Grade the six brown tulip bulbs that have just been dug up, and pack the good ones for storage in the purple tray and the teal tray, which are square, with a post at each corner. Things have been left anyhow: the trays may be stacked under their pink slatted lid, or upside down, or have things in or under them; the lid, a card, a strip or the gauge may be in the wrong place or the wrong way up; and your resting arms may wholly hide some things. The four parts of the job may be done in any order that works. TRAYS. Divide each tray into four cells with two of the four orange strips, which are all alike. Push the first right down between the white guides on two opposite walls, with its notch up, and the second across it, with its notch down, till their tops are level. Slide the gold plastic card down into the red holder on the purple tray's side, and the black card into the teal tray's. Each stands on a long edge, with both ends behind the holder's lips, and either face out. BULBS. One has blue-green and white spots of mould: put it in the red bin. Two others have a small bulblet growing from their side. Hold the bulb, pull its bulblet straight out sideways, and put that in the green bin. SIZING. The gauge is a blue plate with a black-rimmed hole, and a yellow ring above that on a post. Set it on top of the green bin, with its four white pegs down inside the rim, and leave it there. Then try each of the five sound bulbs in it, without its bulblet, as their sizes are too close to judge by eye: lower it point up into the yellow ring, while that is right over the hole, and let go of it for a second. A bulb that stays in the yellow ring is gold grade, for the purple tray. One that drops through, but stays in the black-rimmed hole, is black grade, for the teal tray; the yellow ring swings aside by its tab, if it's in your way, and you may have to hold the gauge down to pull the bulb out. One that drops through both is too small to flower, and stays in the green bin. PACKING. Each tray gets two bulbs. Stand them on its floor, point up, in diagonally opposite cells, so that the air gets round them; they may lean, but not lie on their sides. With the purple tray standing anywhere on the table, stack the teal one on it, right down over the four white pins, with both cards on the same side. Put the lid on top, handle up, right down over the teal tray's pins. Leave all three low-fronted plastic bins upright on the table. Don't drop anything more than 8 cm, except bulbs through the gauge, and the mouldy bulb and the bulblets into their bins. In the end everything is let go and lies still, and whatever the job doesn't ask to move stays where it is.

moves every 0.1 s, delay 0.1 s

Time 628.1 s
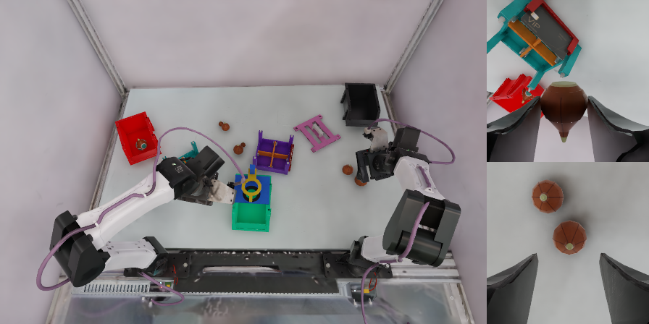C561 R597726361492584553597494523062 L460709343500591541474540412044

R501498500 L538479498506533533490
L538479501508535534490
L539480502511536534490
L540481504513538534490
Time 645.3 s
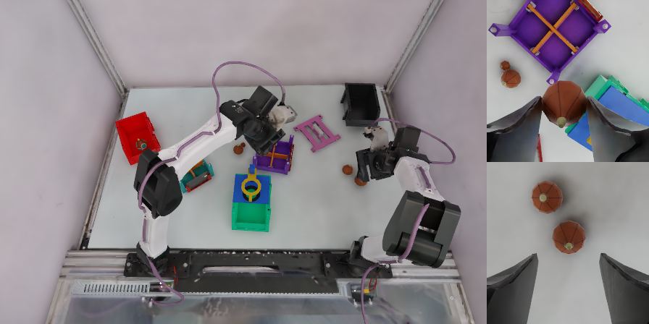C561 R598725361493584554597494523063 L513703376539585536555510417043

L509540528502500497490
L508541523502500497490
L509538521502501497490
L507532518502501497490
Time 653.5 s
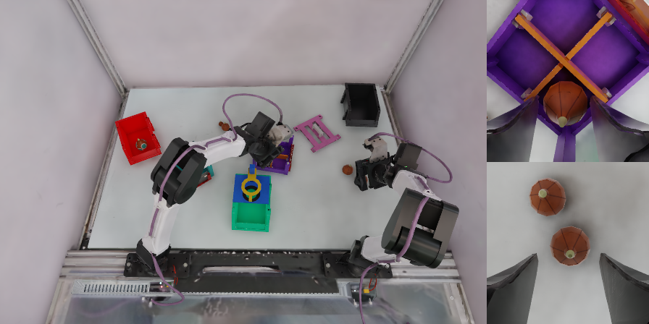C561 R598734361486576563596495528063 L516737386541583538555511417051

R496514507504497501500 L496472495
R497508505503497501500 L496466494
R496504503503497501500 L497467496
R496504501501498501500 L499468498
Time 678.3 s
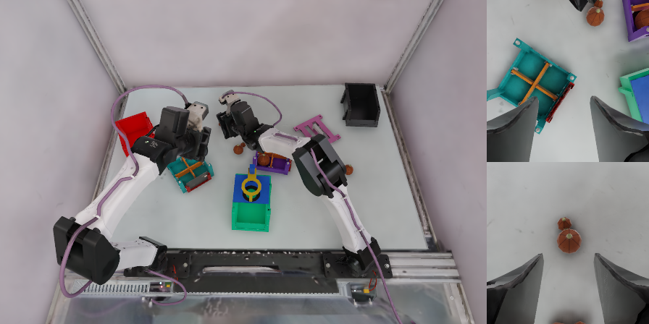C561 R479727416457545578587496549051 L460694370522571567593505464051

R501505498
R501505498
R501504498
R501504498
R501504498
R500504498
R500504498
R500503499
R500502500
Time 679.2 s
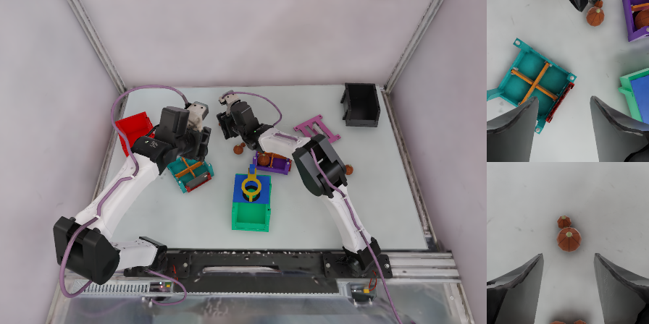C561 R479727416458546578587496549051 L460694370522571567593505464051

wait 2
R496510506
R493517511
R492520513500501500500
R494521511
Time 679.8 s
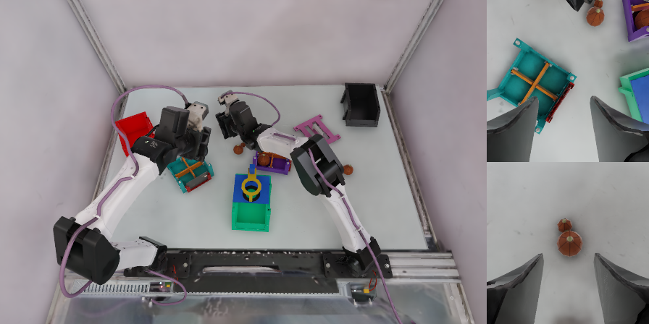C561 R477730417458546578587496550051 L460694370522571567593505464051

R495515510
R495507510
R496503510
R498501507
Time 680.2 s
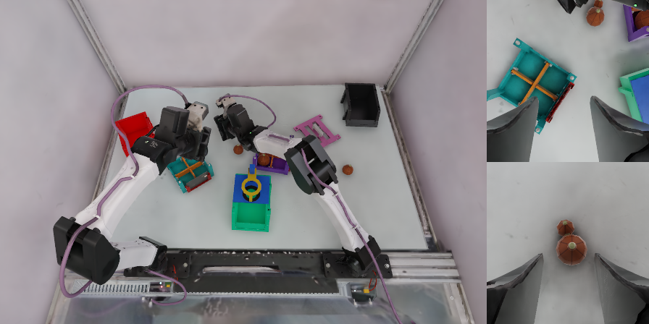C561 R475736420458547578587496550051 L460694370522571567593505464051

R499503506
R499505506
R499506507
R499507508
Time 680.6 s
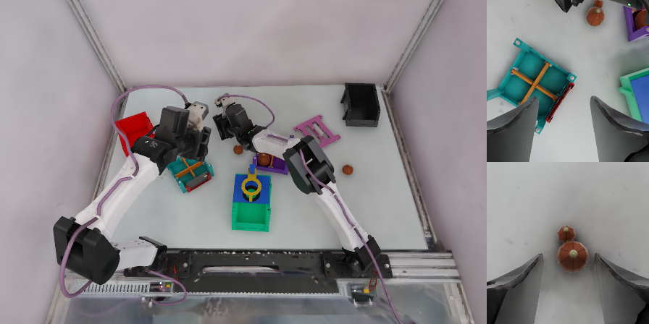C561 R474737421458546578587496550051 L460694370522571567593505464051

R500506506
R502503504
R503500503
R503498503
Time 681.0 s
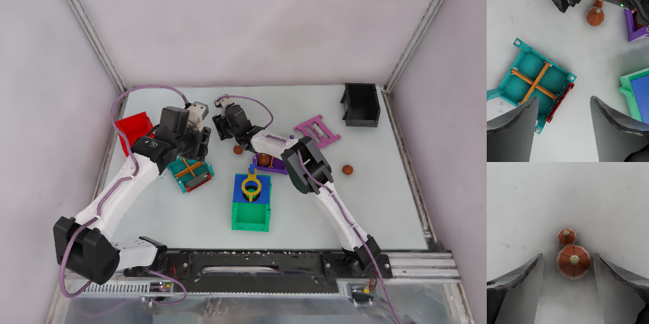C561 R473739422458547578587496550051 L460694370522571567593505464051

R503498503
R503498503
R502498502
R501498501
hold
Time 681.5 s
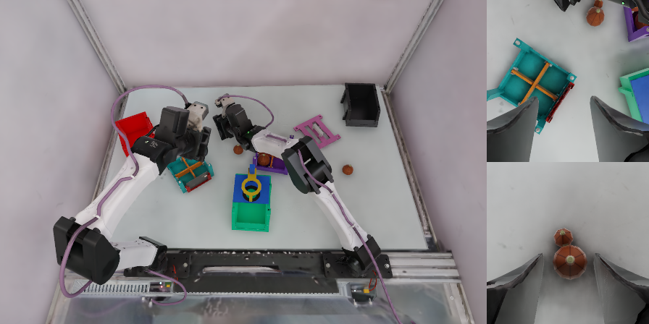C561 R474739423458547578587496549051 L460694370522571567593505464051

hold
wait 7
R500499500500500500460
R500499500500500500460
R500499501500501500460
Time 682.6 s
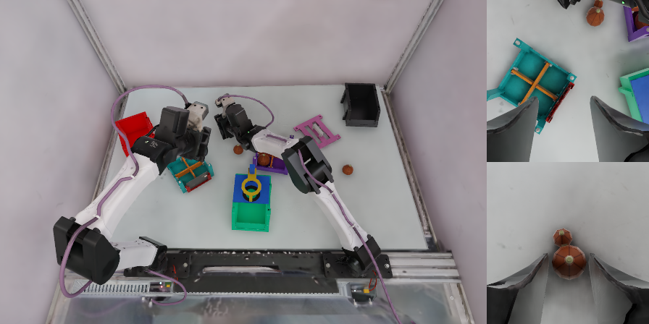C561 R474739423458547578587496549037 L460694370522571567593505464051

R500499500501501500468
R500499500500500500468
R501499501500501500468
R501499501
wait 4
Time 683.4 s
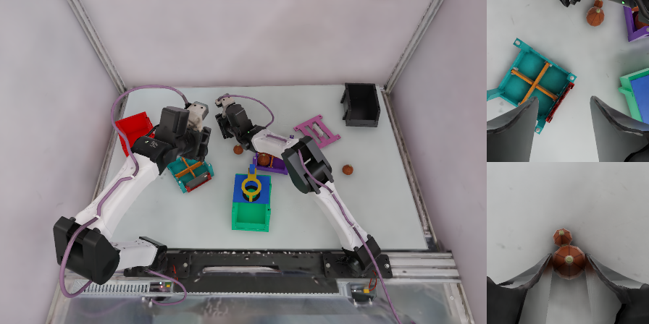C561 R474739423459547578587496549033 L460694370522571567593505464051

hold
hold
hold
hold
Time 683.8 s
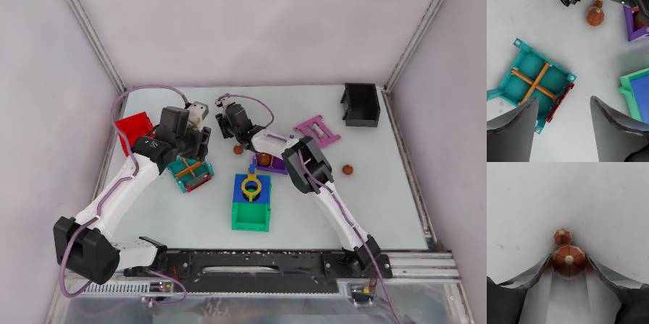C561 R474739423459547578588496548033 L460694370522571567593505464051

R499491502 L520504499506507492500
R498484503 L541507499512515484500
R498477502 L555509498519522478494
R499474501 L563504498523528474494
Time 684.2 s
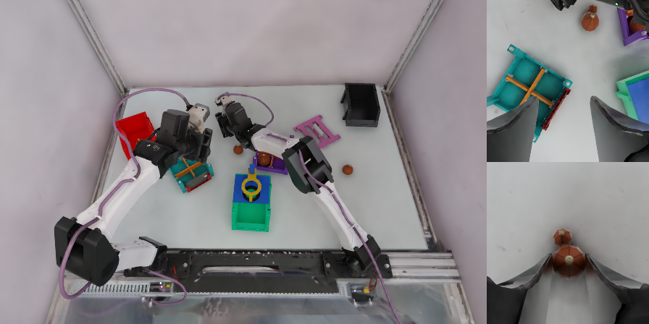C561 R474737424459547578588496548033 L464698370528567569592501460050

R510471483498486494490 L562490503528531473493
R519463466497473489490 L558480508532532472500
R526451450497459487490 L549475510535534475495
R530440444498451488490 L541477510536535478500
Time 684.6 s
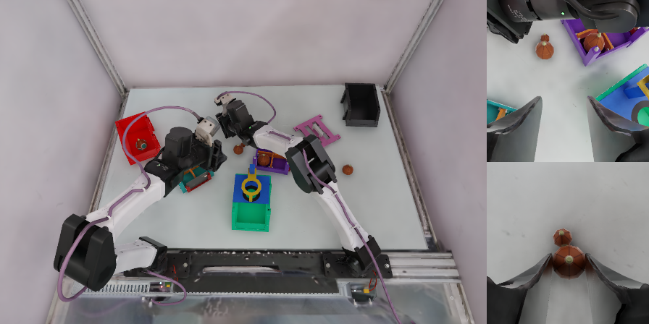C561 R477735419455554571582493557033 L479702370558544569579491439043

R530439439500446493490 L529480510537535481495
R530450430499443496490 L522479508539536483500
R531464420498441501490 L516478500532528488500
R531469414498440506490 L512477493524520492500
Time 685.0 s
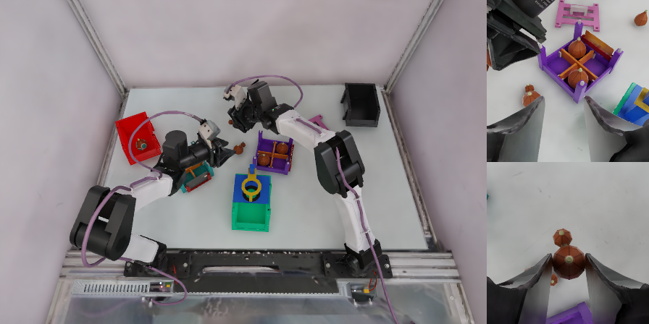C561 R488714407433557549551487585033 L486701377580516557559497419038

R533467410499442515490 L509478486517513496500
R533460409501444522490 L506485487511509498500
R521467427500458521490 L503495489506506499500
R507476447500470517490 L502498490503504500500
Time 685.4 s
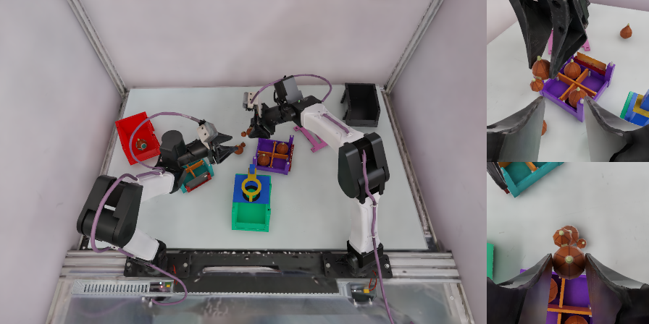C561 R501705388415551513509490599033 L488696376587503549549508413038

R498488463498481511490 L501500492502503500500
R494497470496487507490 L500501495
R495499475496490506490 L500499497
R495498479496492505490
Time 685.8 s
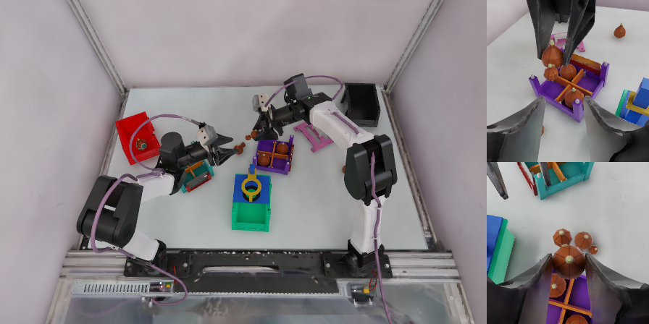C561 R504701383410544502496487599033 L489696374589502546546510412038

R496498481496493505490
R496496486497495504490
R497496491498497503490 L500502501
R499495495 L500503501
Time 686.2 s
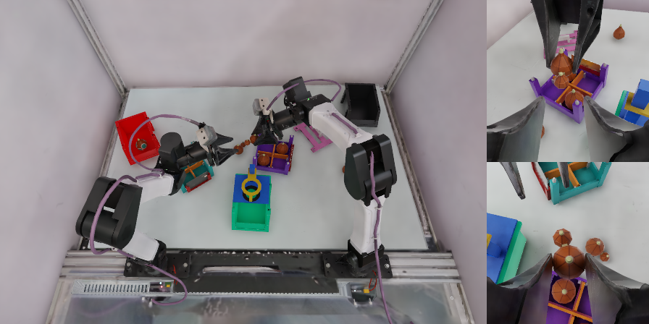C561 R503701379409541495490491599033 L489695373589501546545511412038

R500496499 L500503501
R500497500 L500502501
L500502501
R501501502 L500502501
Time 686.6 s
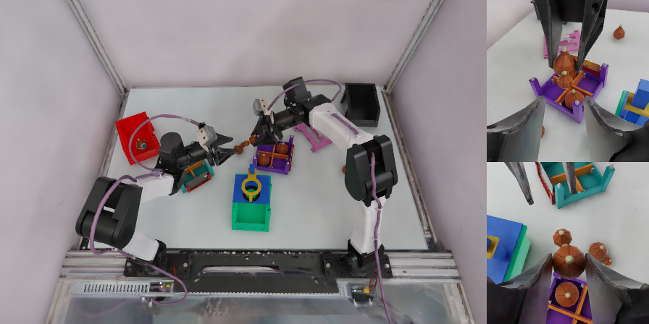C561 R503700377408539494489491599033 L489695373589501546545511412038

R501502502 L500502501
R500502502 L500502501
R500502502 L500502501
R501502502 L499502501
R501502502 L500502501
R500502502 L500502500
R500501502 L500502500
R500501502 L500502500
R500502502
R500501502
R500501502
R500501502 L507505504
R500501502 L514507507
R500501502 L517507509499500501500
R500501502 L518500510
L516490512505500499500
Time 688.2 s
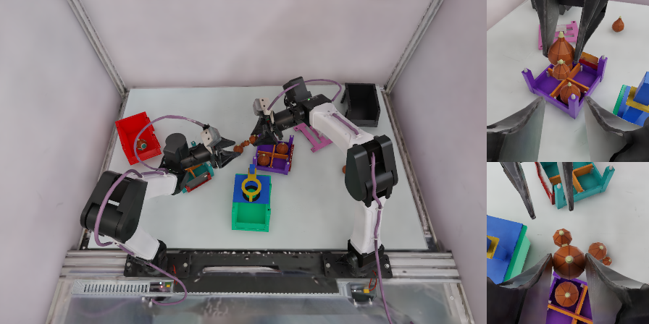C561 R503700377408539494489490599033 L491700374589505546545507411038

L514488513506499499500
L512491512505499499500
L512490510505500499500
L512488510506500498500
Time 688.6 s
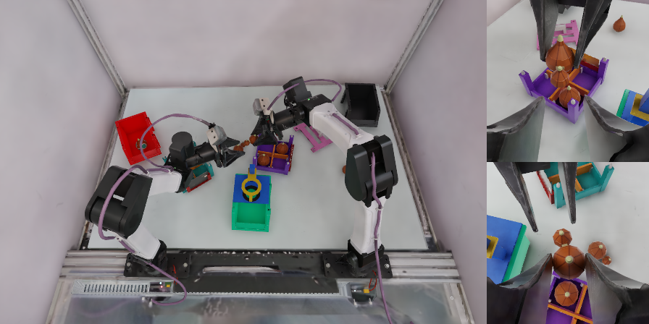C561 R503700378408540494490490599033 L494702376589507546545506411038

L512488511506500498500
L511488510507500498500
L509486509506500498500
L507484508507500498500
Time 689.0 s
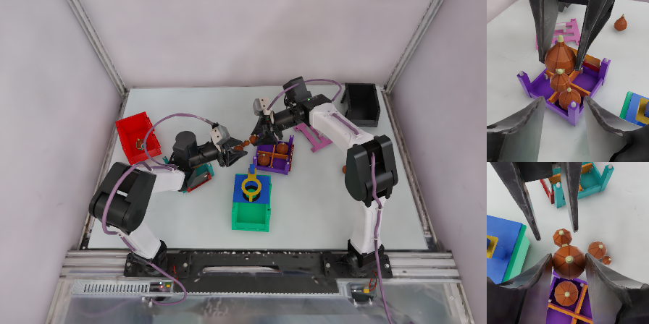C561 R503700378408540494490490599033 L496704377589507545545505411038

L506482507507500498500
L506483506507500498500
L506484506507500498500
L505485505506500498500
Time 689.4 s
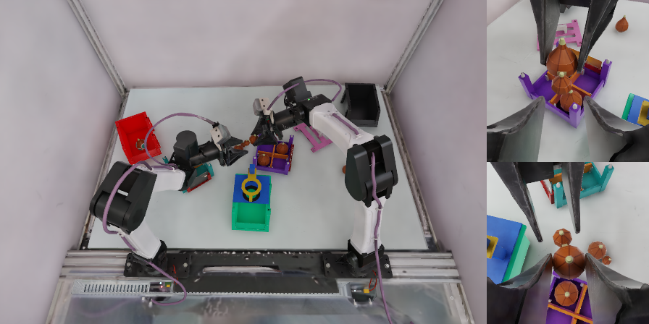C561 R503700378408540494490490599033 L497702377589506546545506411038

L503490504504500498500
L501495502
hold
hold
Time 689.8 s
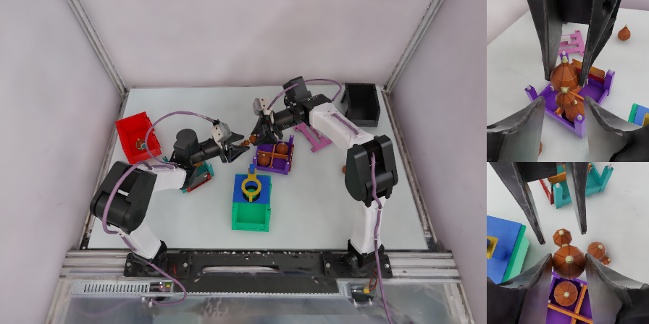C561 R503700378408539494490490599033 L498699378589503546545510412038

L500502500
L500502500
L500502500
hold
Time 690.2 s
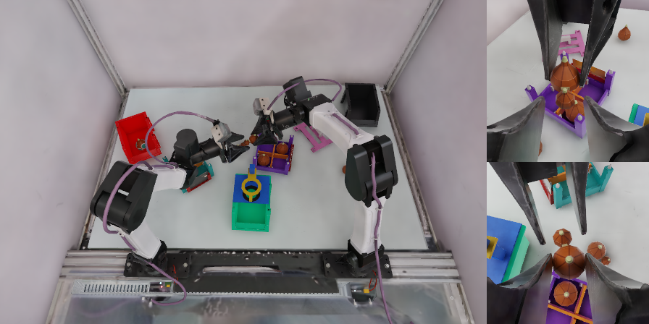C561 R503700378408539494490490599033 L498699379589503546545510412038

hold
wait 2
L500500499500500500462
L500500499500500500462
L500501500500500500475
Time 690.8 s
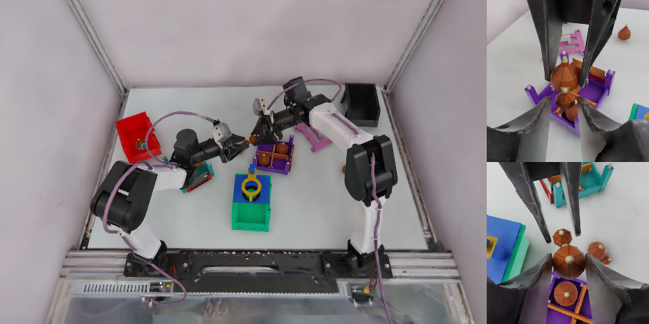C561 R503700378408540494490490599033 L498699379589503546545510412021

L499500500500500500483
L500500500500500500483
L500500500500500500483
L500500500
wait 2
L500500499
R504502503501502499490 L499501500
R507504506501503498490 L497502500499499501490
R510506509501504496490 L496503500
R513507511502505495490 L495504501
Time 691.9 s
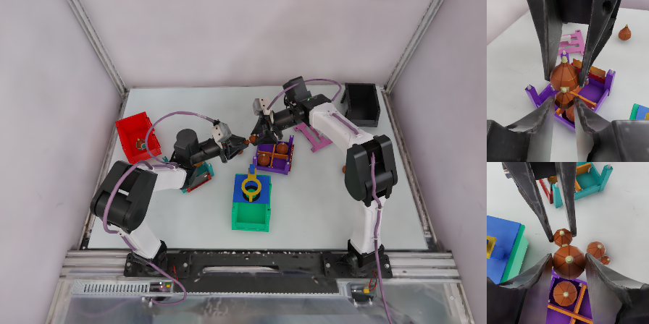C561 R503700378408540495490490599033 L498699379589503546546510412017

R515509512502506494490 L494505500498499501490
R517511514502507493490 L494506500
R520512517502508492490 L494507500497499501490
R523513519502509492490 L493506499
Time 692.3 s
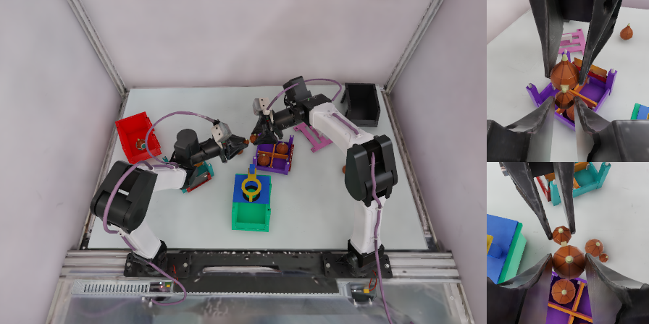C561 R503701379409541496491489599033 L497700379588503547547510412017

R520511516502508493490 L494505498
R519512515502507493490 L494506498498500501490
R515509511502505495490 L494506498
R513509508501504496490 L493507498
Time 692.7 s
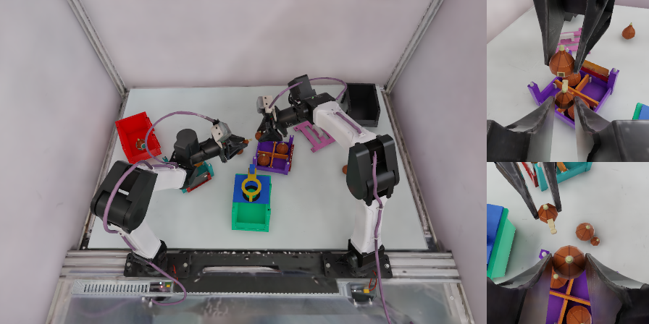C561 R508703383411546503497488599033 L497700380588504548548509413017

R513508508501504496490 L492507498497499501490
R514508509501505496490 L491508498497499502490
R514509509501505496490 L491508498497499502490
R512508507501504496490 L492509498497499502490
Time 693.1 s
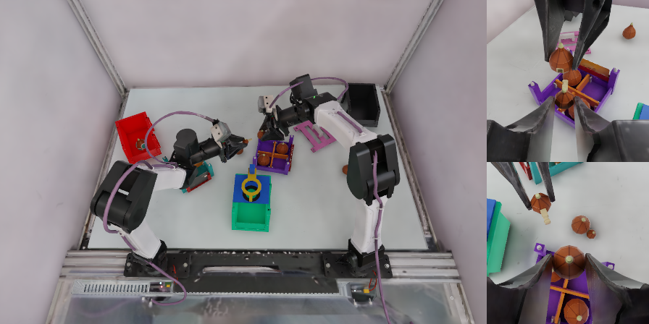C561 R509704385413548506499487599033 L497700380587504548548509413017

R510507505501503497490 L492508497497499501490
R508506503500502498490 L493507497497499501490
R507506502 L493507497497499501490
R507505502 L493507497497499501490
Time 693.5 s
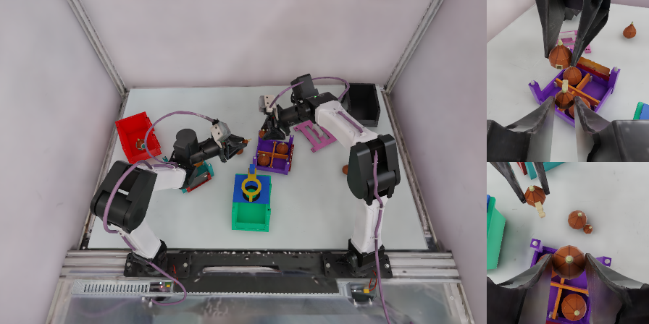C561 R510704386413550508501486599033 L496700380587504549548509413017

R507505502 L493507497
R506505502 L495505497
R504505500 L498501497
R502505498 L500497498
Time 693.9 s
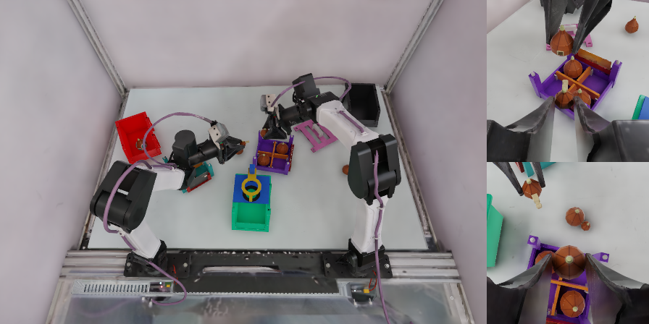C561 R512704387414550509502486599033 L495703380586507550549507413017

R500504497 L501496498
R500502498 L501496498
L501497499
L501498499
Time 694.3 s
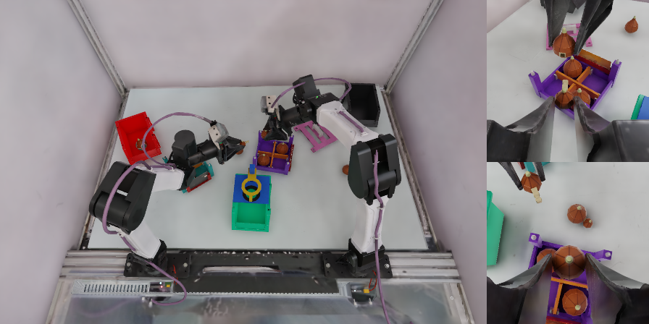C561 R512706386414551509502487599033 L494703379587506550549507413017

hold
hold
hold
L488497478495497504490
L476495457490493508490
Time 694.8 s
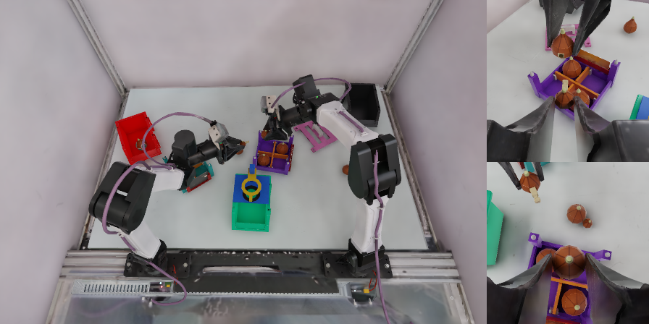C561 R512706386414551509502486599033 L494702379587507549549507413018

L470492437484490512490
L471493432482487514490
L483509431476485517490
L492531427468483521490
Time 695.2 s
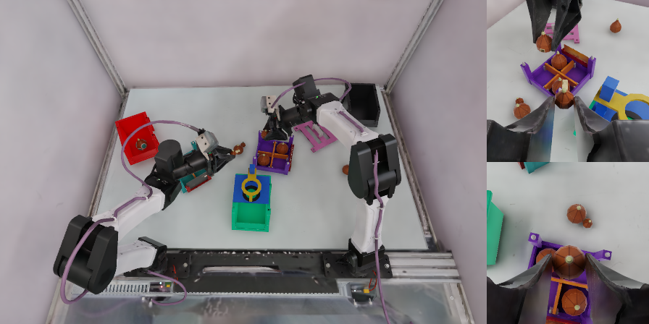C561 R512706386414551509502486599033 L487690360583511554554506416018

L503545431464482523490
L507545437465479524490
L505534460474479520490
L501524479483478516490
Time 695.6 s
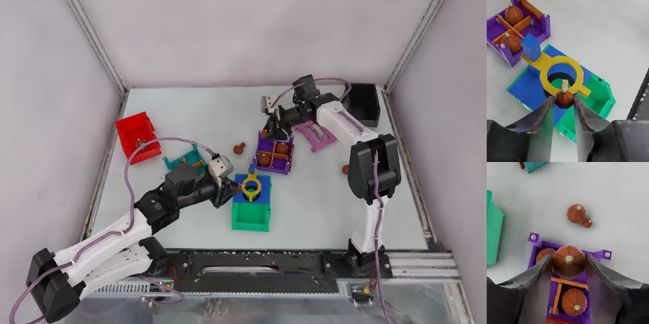C561 R512706386414551509502486599033 L494697335577539550556493418018

L499519494489479512490
L503514496492482509490
L505505498495487505490
L503498504498490502490
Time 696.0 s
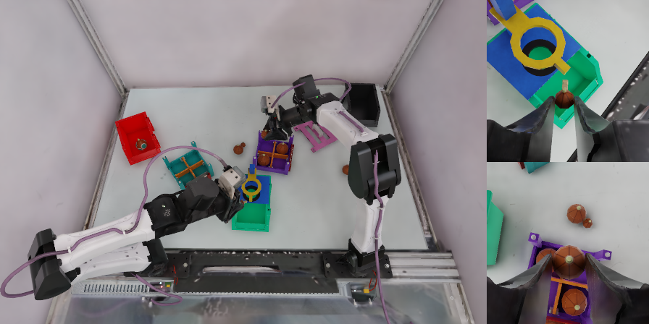C561 R512706386414551509502486599033 L495704328565555552567490426018

L508504506499491502490
L516512503498492502490
L523522505499493502490
L527526510500494500490
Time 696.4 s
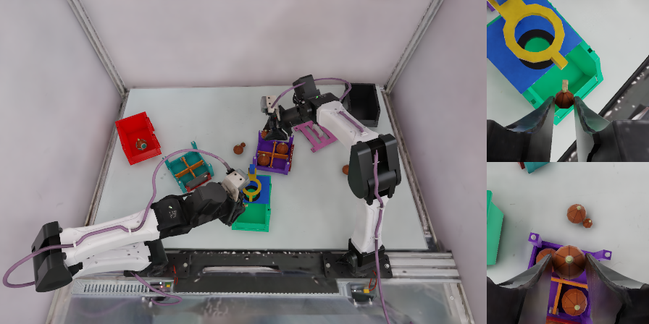C561 R512706386414551509502486599033 L496708327560560553571491430018

L521516513502494498490
L514509512502495497490
L509500509503496497490
L507497508503496497490
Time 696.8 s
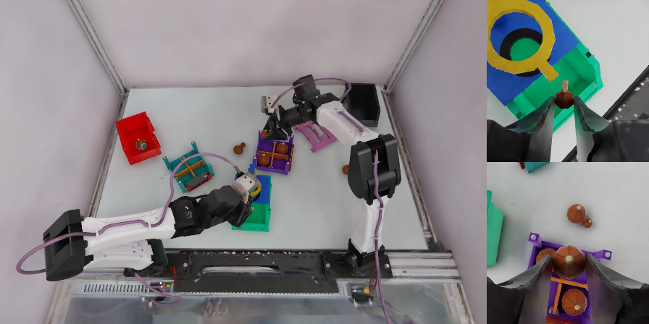C561 R512706386414551509502486599033 L500714328559561553572490432018

L505500506502497499490
L503501506502497500490
L502502505502497501490
L501502503
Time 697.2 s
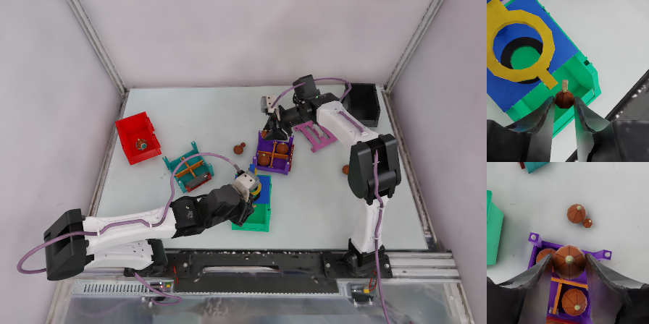C561 R512706386414551509502486599033 L501713329559559555573490433018

hold
hold
hold
hold
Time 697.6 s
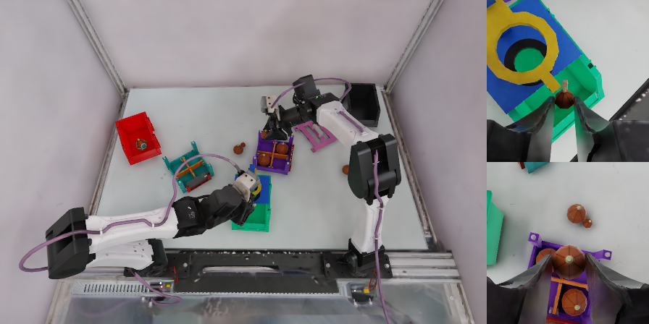C561 R512706386414551509502486599033 L501714330557559557575491434018

hold
L501506499
L501512499
L501518499499501500490
L499523498
R502493487500502498490 L500516499499501499514
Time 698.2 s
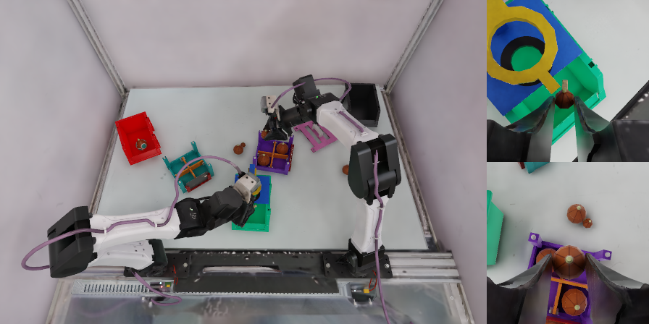C561 R512706386414551509502486599033 L501717329557559557575491434018

R504487474499504497490 L501507499
R506479462499506496490 L502500500
R503473471501506497490 L502499499500501498488
R499469471502506498490 L501501499499501499505
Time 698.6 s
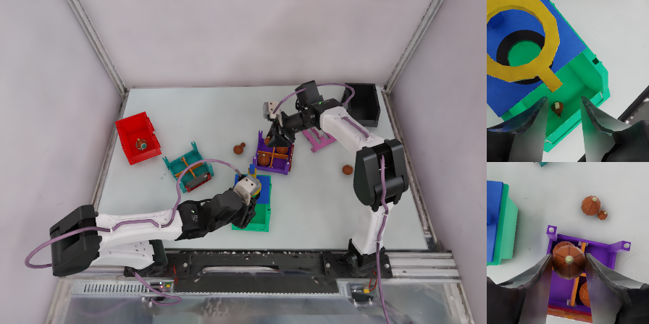C561 R515705379416553509504489599033 L502719329557559557575491434029

R498475470501508498490 L500502499499501500508
R500482462498510497490 L499502498499501500512
R500485470498509497490 L499502498
R495480473499510499490 L498494497
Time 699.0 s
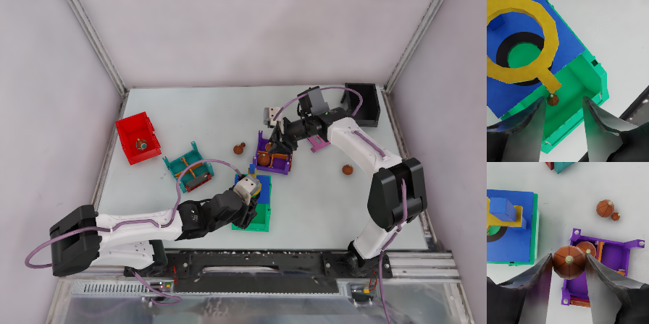C561 R515698367417555513508489599033 L502719329558559557575491434035

R491482473499511500490 L497483497
R489486466497513500490 L496474496
R490487474498511500490 L497474498
R488488482500512502490 L494466498
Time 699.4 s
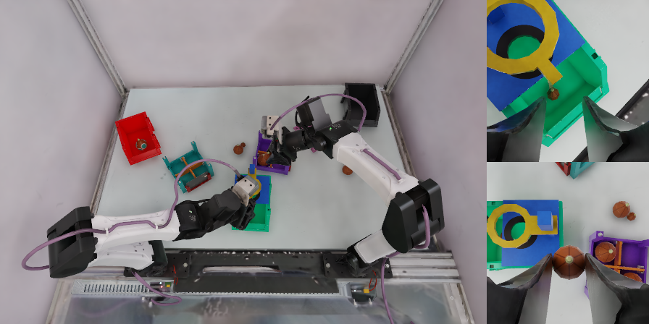C561 R513694358418555517514490599033 L500719328557560556574491433035

R486494487499513503490 L487464496
R483502483498513503490 L473466499500497502500
R480499481498513504490 L463468503500495503500
R485493492500512504490 L467480504500495504500
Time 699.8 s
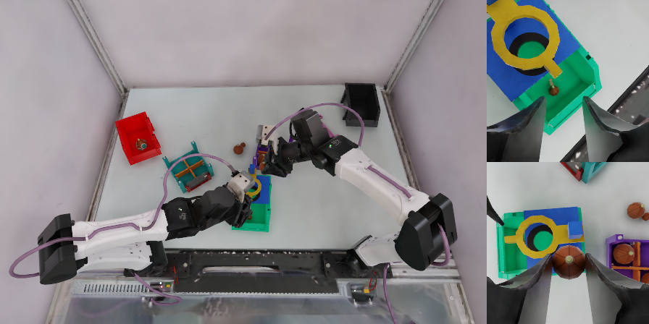C561 R509693348419555521521493598033 L497709327559558557574489434035

R482498494501513506490 L461492507499494507500
R479508494501514507490 L458498507499494508500
R475518488499514508490 L453498510499494508500
R478510493500512507490 L462497507500496507500
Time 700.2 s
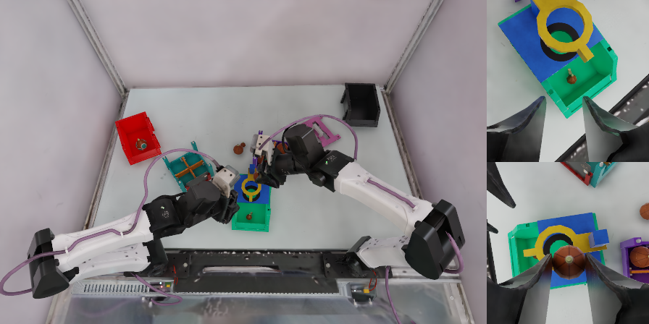C561 R505695343419553526527495596033 L488706329554560559578490439035

R484495505503511508490 L466501503500497507500
R490484514505509507490 L471506498499499508500
R493484514505507506490 L470506499499498508500
R495488510503505504490 L472506499499498507500
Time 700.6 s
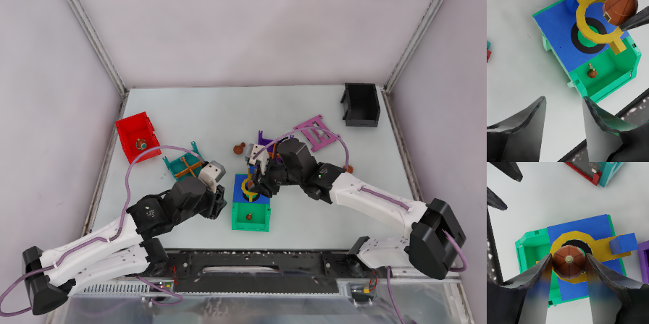C561 R500700339419552529533498594033 L477704332548560564583493445035

R496490508503505504490 L475508498498499507500
R496491507503504503490 L479509497498500507500
R497491506503503503490 L481509497498500507500
R498494504502502502490 L483507497498500506500
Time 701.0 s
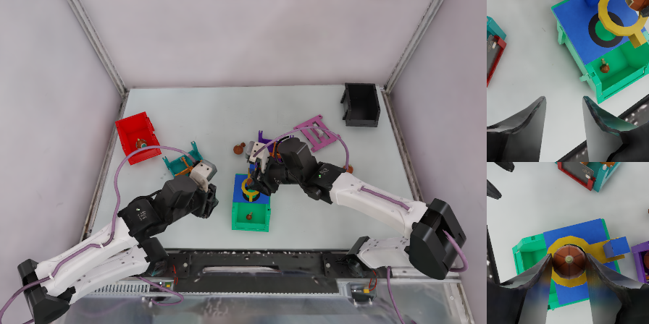C561 R500699340419549533536497593033 L472705333545561565585494447035

R498496501 L484506498499500506500
R499498500 L484506498499499505500
L486506498499500505500
L489506497499500505500
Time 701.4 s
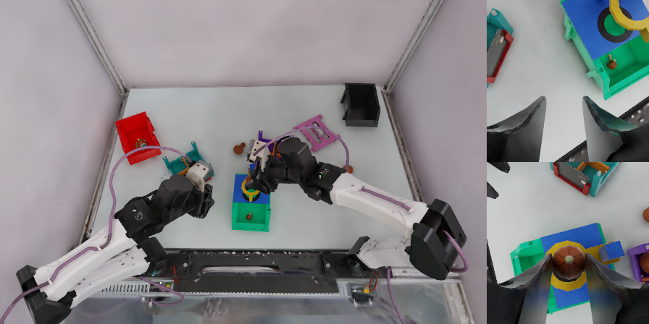C561 R499698341419548535537496593033 L469705333542562566586496449035

L491505497499501505500
L493505497499501504500
L494504497499501504500
L494504498499501504500
